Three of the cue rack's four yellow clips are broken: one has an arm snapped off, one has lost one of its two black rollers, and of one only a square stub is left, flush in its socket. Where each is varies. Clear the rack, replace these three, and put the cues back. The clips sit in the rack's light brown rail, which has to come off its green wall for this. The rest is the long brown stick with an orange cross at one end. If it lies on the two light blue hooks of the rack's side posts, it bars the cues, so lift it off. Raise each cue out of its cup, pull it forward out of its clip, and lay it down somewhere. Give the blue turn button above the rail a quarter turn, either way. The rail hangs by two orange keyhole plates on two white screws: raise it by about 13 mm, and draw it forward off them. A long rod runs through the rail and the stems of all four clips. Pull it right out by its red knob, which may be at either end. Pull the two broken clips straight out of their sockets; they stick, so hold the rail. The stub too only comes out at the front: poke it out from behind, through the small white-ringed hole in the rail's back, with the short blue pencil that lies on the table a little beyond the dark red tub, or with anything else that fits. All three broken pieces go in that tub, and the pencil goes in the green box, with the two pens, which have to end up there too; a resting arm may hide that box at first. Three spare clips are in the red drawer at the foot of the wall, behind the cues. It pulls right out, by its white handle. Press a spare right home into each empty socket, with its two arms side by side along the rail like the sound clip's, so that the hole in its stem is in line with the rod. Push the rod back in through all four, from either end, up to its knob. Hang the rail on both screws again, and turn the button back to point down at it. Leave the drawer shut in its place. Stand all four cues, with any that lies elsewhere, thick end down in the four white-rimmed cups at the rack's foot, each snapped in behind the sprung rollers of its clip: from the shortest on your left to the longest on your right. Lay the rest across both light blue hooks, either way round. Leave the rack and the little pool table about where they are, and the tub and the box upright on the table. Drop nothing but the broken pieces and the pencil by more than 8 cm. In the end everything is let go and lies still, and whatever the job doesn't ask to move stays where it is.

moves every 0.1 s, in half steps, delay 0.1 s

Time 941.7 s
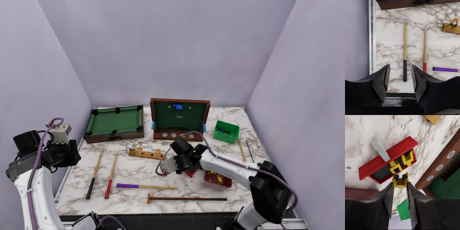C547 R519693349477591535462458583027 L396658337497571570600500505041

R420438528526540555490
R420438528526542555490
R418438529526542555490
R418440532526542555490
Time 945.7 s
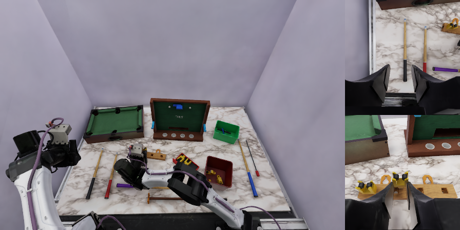C547 R462698369515512598599496486027 L396658337497571570600500505041

R476482494505500512490
R474476496507500514490
R474472496507498514490
R474472496507498514490
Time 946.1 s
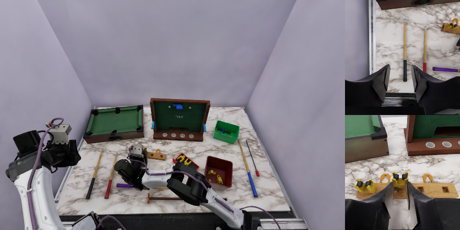C547 R462699369515512598599495485027 L396658337497571570600500505041

R476472494507500514490
R476472494507500514490
R477474496505500512490
R483476498506500511490
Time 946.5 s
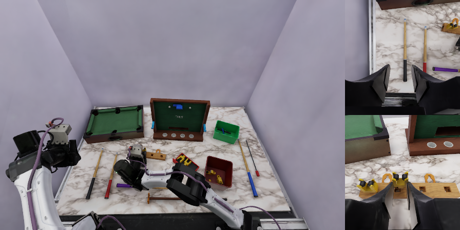C547 R461698369514511598599497486027 L396658337497571570600500505041

R493482499503502508490
R502492501
R506496502
R506498502
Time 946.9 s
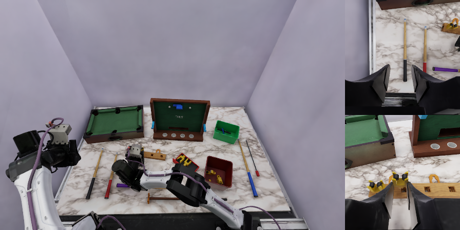C547 R459696368513510599599502487027 L396658337497571570600500505041

R504500501
R504500501
hold
hold
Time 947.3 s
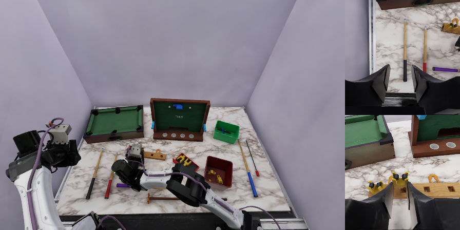C547 R459696368514510599599502486027 L396658337497571570600500505041

hold
hold
hold
hold
